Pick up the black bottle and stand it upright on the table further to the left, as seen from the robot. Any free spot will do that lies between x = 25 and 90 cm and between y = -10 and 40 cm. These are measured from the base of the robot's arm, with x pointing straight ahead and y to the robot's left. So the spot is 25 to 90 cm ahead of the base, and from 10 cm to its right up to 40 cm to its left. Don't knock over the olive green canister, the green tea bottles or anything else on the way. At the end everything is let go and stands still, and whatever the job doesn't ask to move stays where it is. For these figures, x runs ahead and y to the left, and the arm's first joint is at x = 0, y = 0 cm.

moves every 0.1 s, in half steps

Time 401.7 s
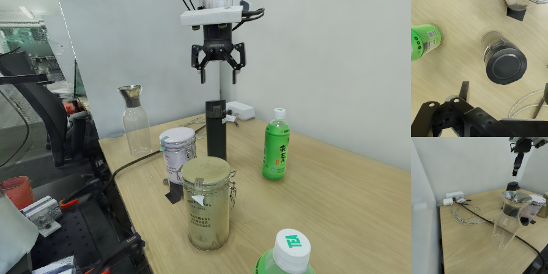C525 R510531402500600500405500530088e428417328

hold
hold
hold
hold
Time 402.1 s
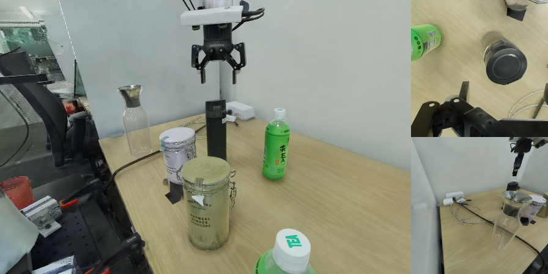C525 R510531402500600500405500530088e428417328

hold
hold
hold
hold
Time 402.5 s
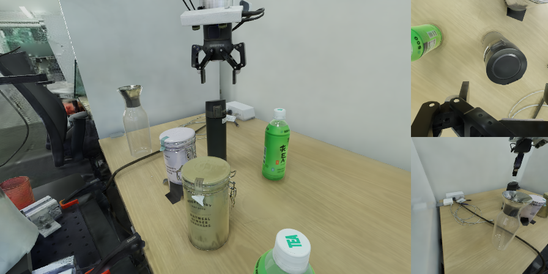C525 R510531402500600500405500530088e428417328

done
